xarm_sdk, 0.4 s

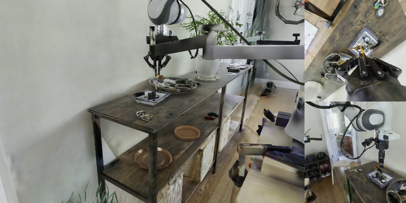R 613 -54 133, 0 -2 -100, 74 67 -1, 10. Camera 68 758 322, 55 -77 -32, -82 -58 0
arm.set_servo_cartesian([613.2, -54.2, 133.0, -179.2, 1.1, 132.0])
arm.set_gripper_position(95)

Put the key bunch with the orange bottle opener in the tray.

arm.set_servo_cartesian([666.5, -90.3, 100.9, -179.8, -0.3, 135.8])
arm.set_gripper_position(0)
